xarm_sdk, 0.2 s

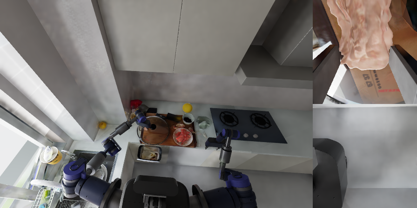R 416 -480 126, 0 0 -100, 0 -100 0, 90. L 594 151 96, 8 -14 -99, -30 -95 11, 43. Camera -87 -4 1311, 64 4 -77, 7 -100 1
right.set_servo_cartesian([416.0, -479.7, 126.3, 180.0, -0.2, -0.3])
right.set_gripper_position(846)
left.set_servo_cartesian([593.8, 150.9, 96.1, 173.4, -6.8, -16.9])
left.set_gripper_position(411)

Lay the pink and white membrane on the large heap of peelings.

right.set_servo_cartesian([418.1, -480.4, 127.2, 180.0, -0.2, -0.2])
left.set_servo_cartesian([594.8, 151.5, 110.0, 173.4, -9.0, -16.9])
left.set_gripper_position(403)
